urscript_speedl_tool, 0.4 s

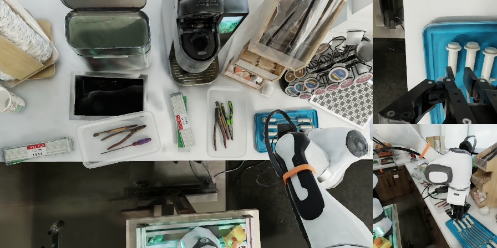R 504 819 -13, 0 100 0, 2 0 100, 21. Camera 891, 16 98 6, 99 -16 0

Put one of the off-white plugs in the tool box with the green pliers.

speedl(in_tool([0.002, -0.002, 0.053, 0.00, 0.00, -0.04]), a=5)
rq_move(193)
